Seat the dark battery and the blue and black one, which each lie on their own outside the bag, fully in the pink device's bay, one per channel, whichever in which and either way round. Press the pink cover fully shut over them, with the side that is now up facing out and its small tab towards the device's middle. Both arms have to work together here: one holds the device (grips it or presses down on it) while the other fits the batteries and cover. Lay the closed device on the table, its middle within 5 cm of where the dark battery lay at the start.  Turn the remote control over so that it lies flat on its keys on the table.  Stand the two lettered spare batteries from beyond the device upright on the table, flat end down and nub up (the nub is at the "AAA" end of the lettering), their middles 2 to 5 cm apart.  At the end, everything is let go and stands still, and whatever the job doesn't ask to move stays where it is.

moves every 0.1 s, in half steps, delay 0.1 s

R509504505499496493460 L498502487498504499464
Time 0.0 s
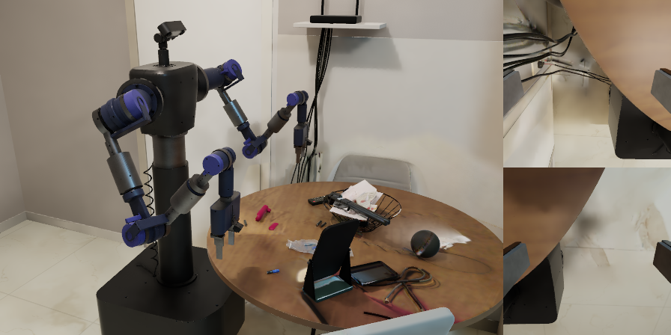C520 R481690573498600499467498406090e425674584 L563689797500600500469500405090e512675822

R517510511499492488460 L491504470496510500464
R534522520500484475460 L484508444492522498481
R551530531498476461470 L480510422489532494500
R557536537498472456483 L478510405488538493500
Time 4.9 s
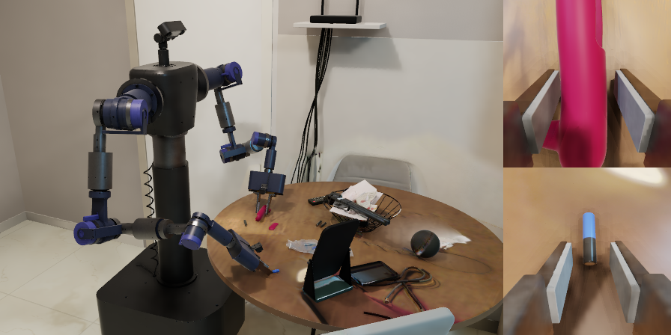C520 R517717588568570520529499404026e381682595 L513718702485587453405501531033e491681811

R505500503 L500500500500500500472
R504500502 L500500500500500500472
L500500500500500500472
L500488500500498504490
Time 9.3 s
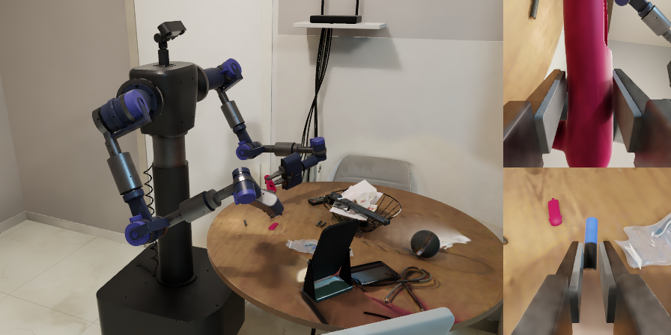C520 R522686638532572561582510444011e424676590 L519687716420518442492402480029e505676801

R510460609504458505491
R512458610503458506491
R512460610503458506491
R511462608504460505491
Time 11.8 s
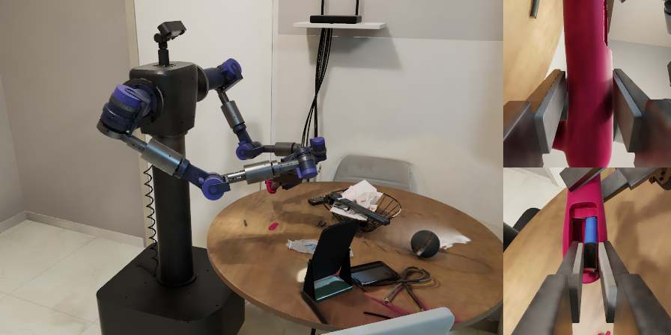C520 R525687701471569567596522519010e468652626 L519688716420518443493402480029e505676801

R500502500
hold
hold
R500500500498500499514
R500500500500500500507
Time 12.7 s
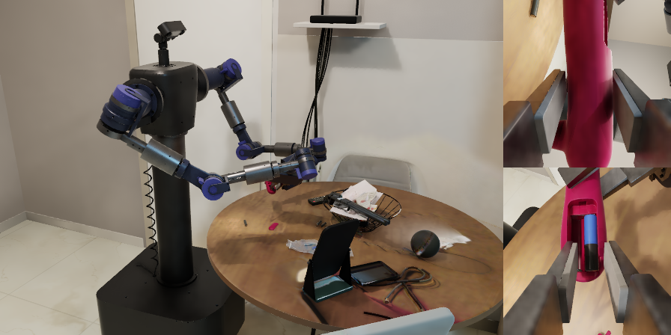C520 R525687701471569566596522519018e467652626 L519688716420518443493402480029e505676801

hold
R501492498
R504482497
R500476513
R493474530
R490482531
R491492525
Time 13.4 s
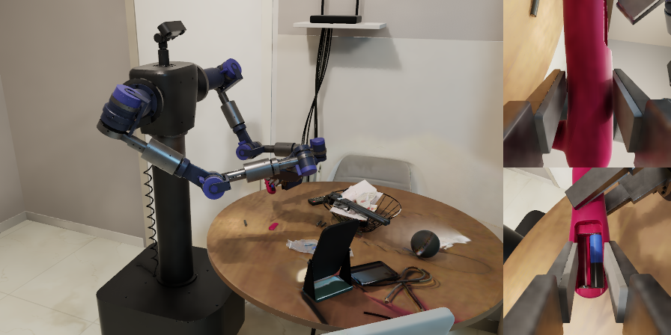C520 R524684705470569566595523519018e468652628 L519688716420518443493402480029e505676801

R495498513
R500500504
hold
hold
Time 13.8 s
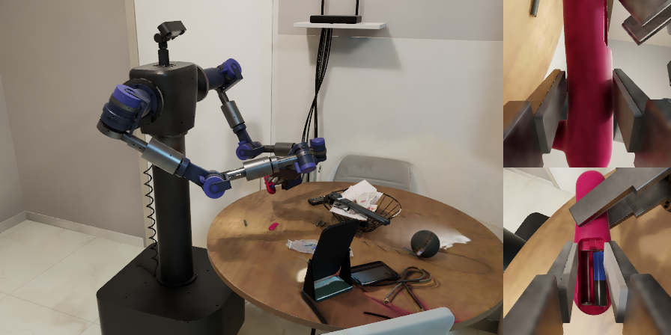C520 R523683707470569566595523519018e468652629 L519688716420518443493402480029e505676801

R500502500500500500483
R500506500500500500483
R499510502
R501514503
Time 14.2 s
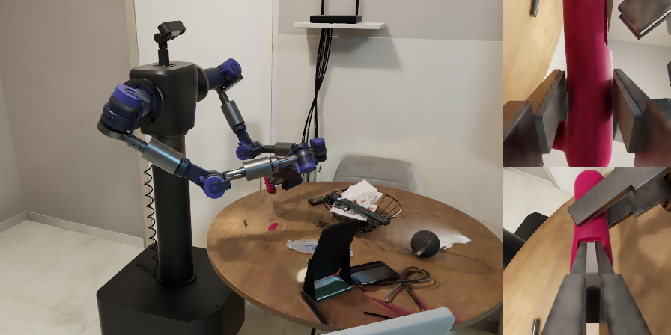C520 R524683707471569566596522519000e467652629 L519688716420518443493402480029e505676801

R498516504
R496518503
R497516501
R497514501
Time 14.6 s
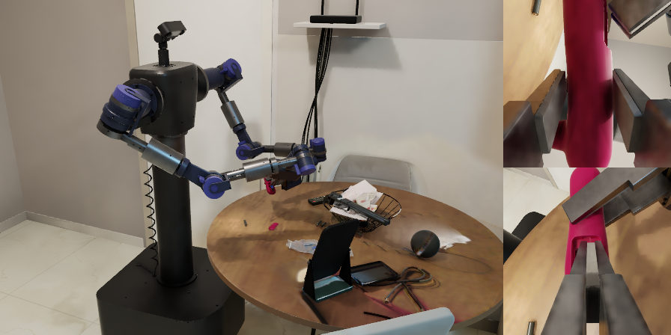C520 R524685708471569567596522519000e467652629 L519688716420518443493403478029e505676801

R497508501
R498504499
R502492496
R505480496
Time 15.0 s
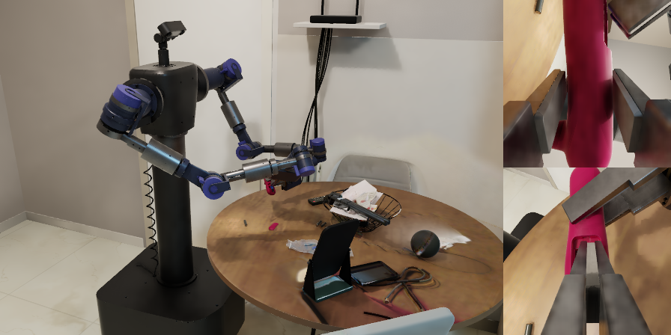C520 R524685708471568567596521519000e467652629 L519689717420518443493403478029e505676801

R506474497
R508472497
R504482497
R503494499
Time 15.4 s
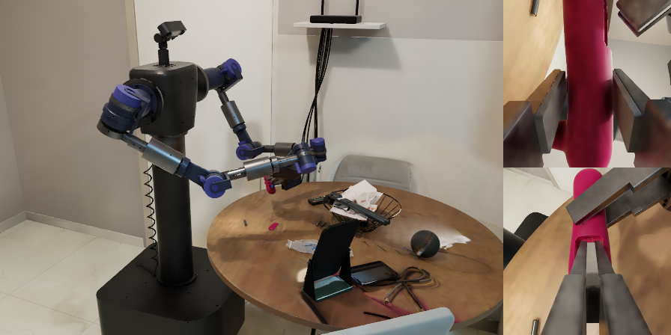C520 R524682707471569566596522519000e468651629 L519688716420518443492402480029e505676801

hold
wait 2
R504500484500500500524
R508498468500500500524
R498510436500500496512 L504510502501500494490
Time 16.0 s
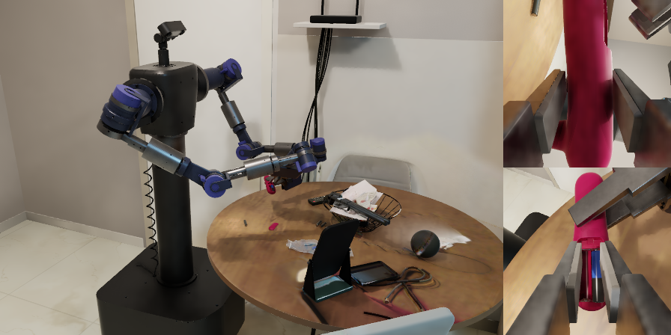C520 R524682706470569566595523519019e467652628 L519688716420518443493402480029e505676801

R485522408501500494500 L506522501502500488490
R455550409501502489500 L508534502504502480490
R432570419503504486500 L513540505506504476490
R418578423503502486500 L516542504504504475490
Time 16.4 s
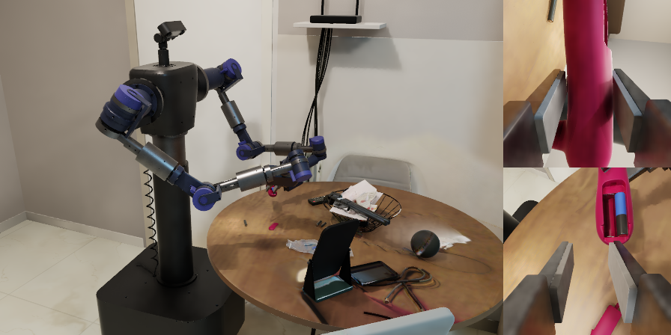C520 R519688689476570567597515519025e459661617 L520693716422527444482404478029e506676802

R418576423503502486500 L514542503504504475490
R424570430503502486500 L512536504504502480490
R429566433503504486500e385550457 L510530503505502482490
R450546453503502490500e416532474 L506516501503502490490
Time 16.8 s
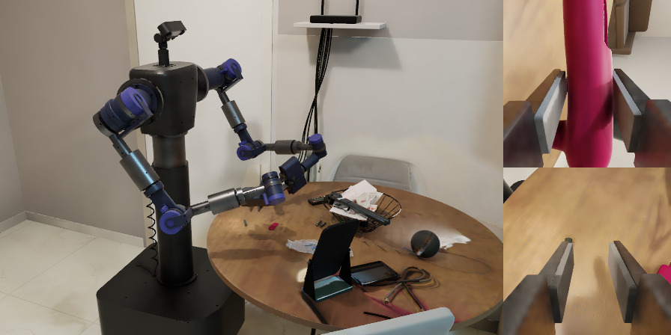C520 R501704672486570570598501518025e435676605 L524701717427543447464410476029e508675803

R467530472 L500504500
R487514486
R497504496
hold
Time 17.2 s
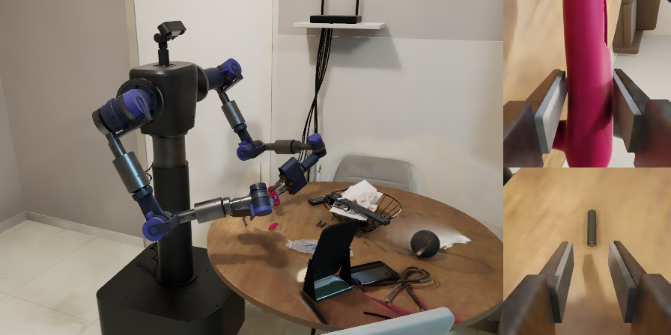C520 R497708669487571570598500518025e426679602 L524702717427545448463411475029e508675803

hold
hold
hold
R498512512501502498500
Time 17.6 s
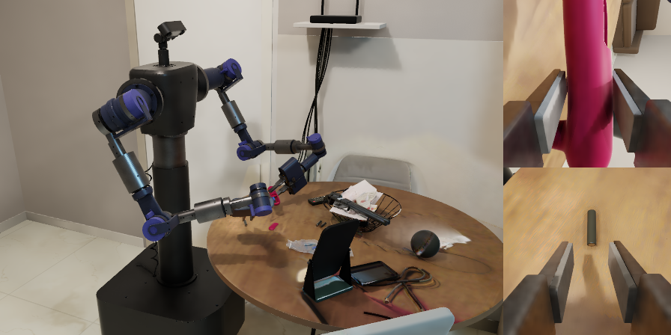C520 R497708669487571570598500518025e426679602 L524702717427545448463411475029e508675803

R496526525
R493536535
R495540540500502500500
R494532529
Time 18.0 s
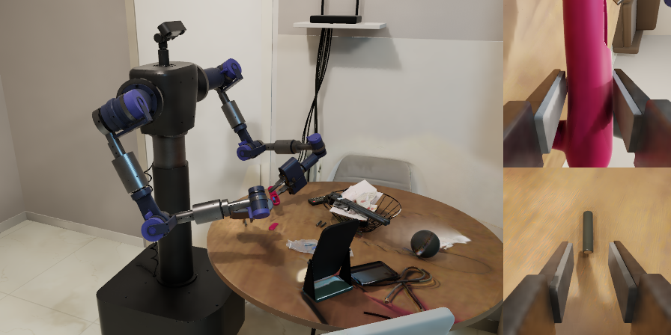C520 R497713674489570570599499516025e424680604 L524702717427545448463411475029e508675803

R496518516
R499508506
hold
hold
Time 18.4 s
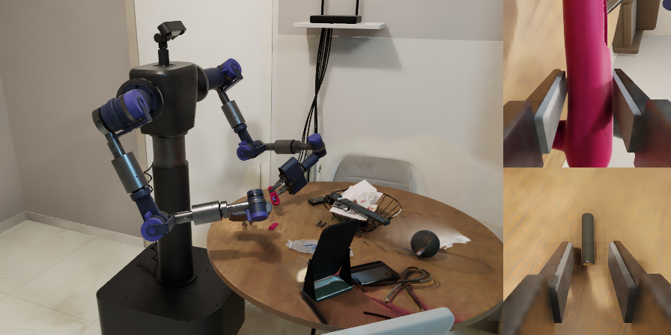C520 R497717677490570570599499516025e422681606 L524702717427545448463411475029e508675803

hold
R499500502
R498498504
R497498505
R497498505
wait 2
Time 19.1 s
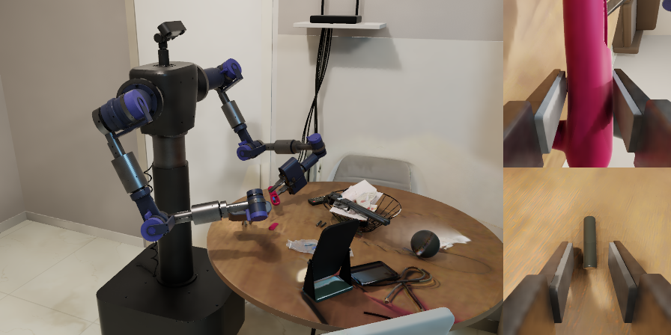C520 R496717677489570570599499516025e422681606 L524702717427545448463411475029e508675803

hold
hold
R500500500500500500482
R500500500500500500482
R500500500500500500495
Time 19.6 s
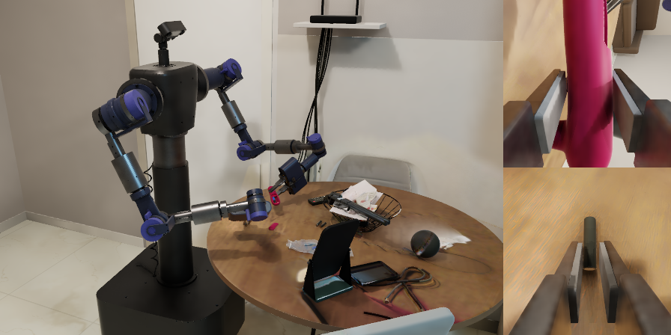C520 R496717677489570570599499516011e422681606 L524702717427545448463411475029e508675803

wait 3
R500488500
R500474500
R504444502
R509418505501500498490
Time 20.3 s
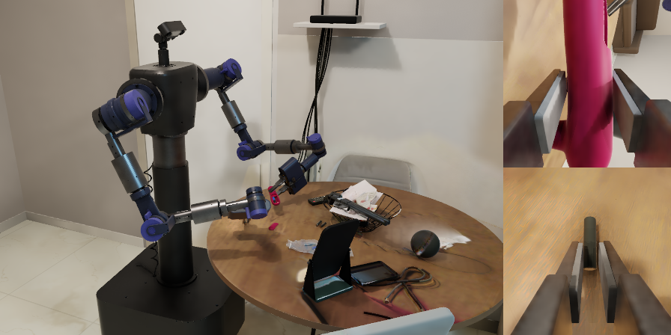C520 R495713677489571570599500516011e423681607 L524702717427545448463411475029e508675803

R535410523504502488490
R557414537505502482491
R574430548505502482491
R583446553505504482491
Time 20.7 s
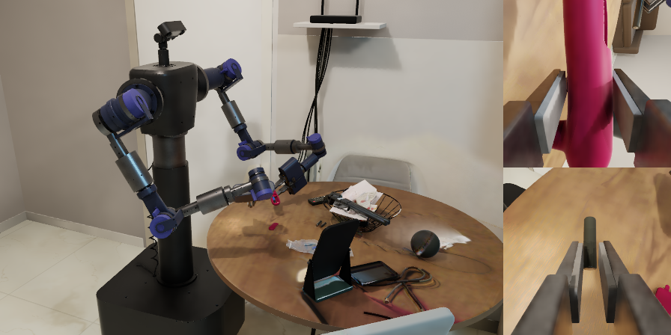C520 R503696683495569572599492515011e431678610 L524702717427545448463411475029e508675803

R584472555502504488491
R584490555502502492491
R561514548
R539532538502500496491
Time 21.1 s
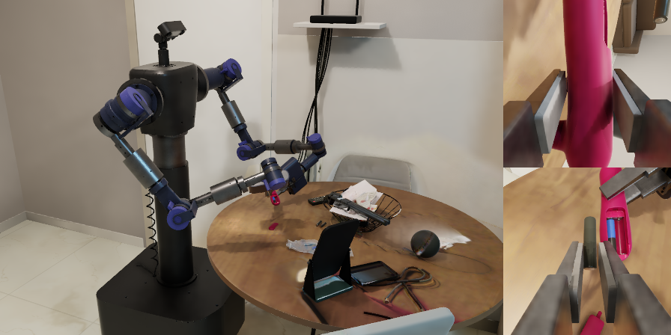C520 R521691694503568573598483512011e441674617 L524702717427545448463411475029e508675803

R517530524
R504522514
R500512504
hold
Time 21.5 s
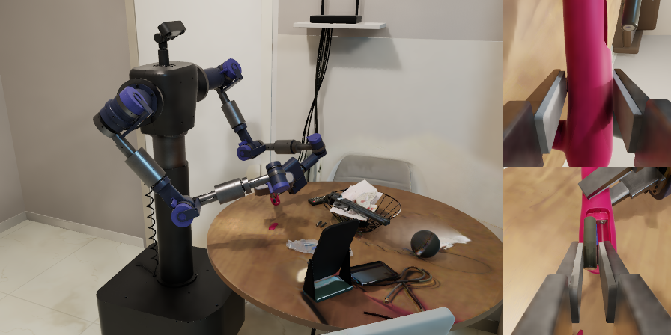C520 R525696698504567574598481512010e443673620 L524702717427545448463411475029e508675803

hold
hold
R507508508
R512516515
R508520515
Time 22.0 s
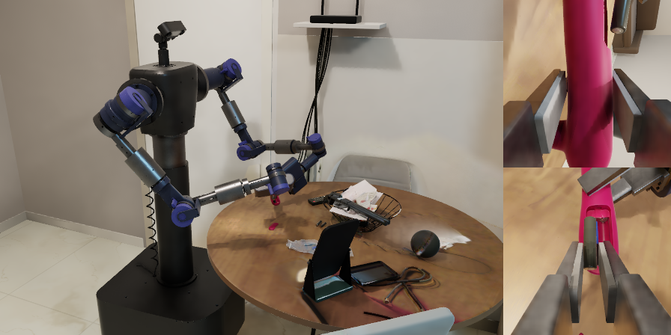C520 R526699700504567574598482511010e443673620 L524702717427545448463411475029e508675803

R502522510
R501518507
R500514504
R499508502
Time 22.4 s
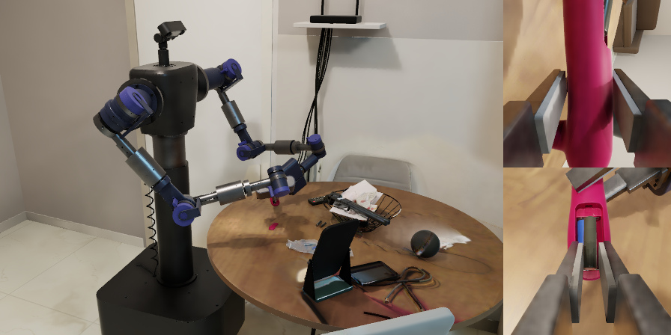C520 R527700702505567574598481511010e443673622 L523703718427545448463411475029e507676804

hold
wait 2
R496498498
R496494498
R491500500
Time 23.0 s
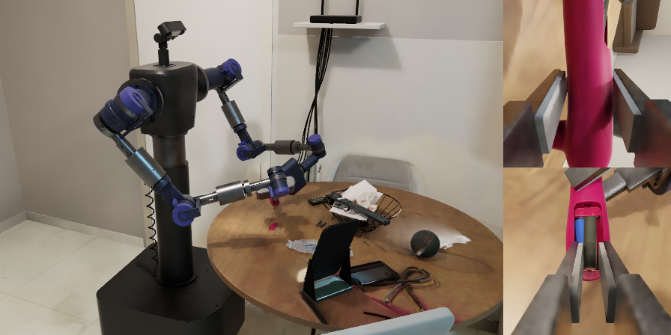C520 R527700702505567574598481511010e443673622 L523703718427545448463411475029e507676804

R488506501
R493504501
R497502501
hold
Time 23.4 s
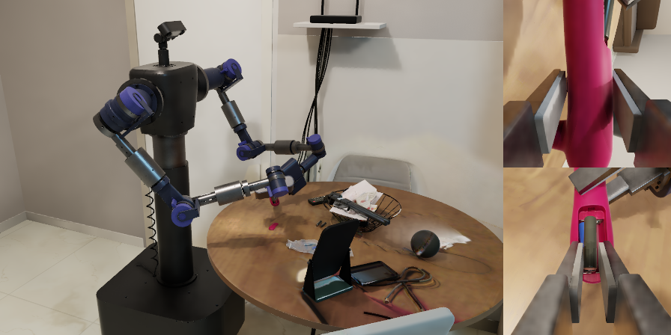C520 R526700702505567574598481511010e442673622 L523703718427545449463411475029e507676804

hold
R498502499
hold
R496504498
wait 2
R496492498
R496484495
R497476494
R497470492
R498484495
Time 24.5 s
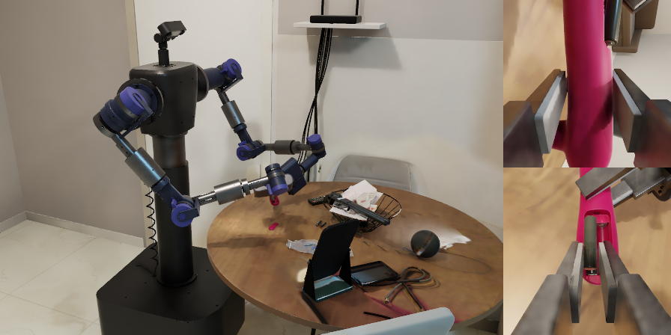C520 R524698702504567574598482512010e442673622 L523702717427544448463410476029e507676804

R500500500
hold
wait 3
R505502496500496500491
R509504496498492499491
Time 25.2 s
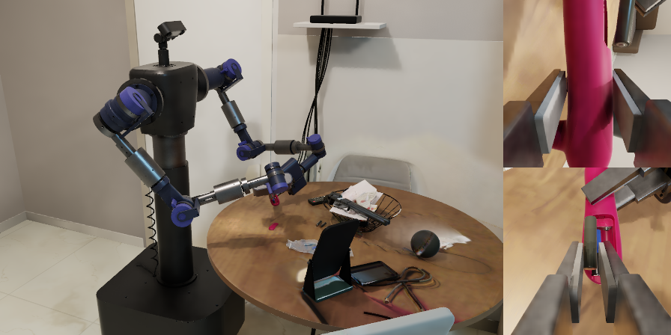C520 R524697701503567574598482513010e442673621 L523703717427545448463411475029e507675804

R513506498498494499491
R513508498499494497491
R507504499
hold
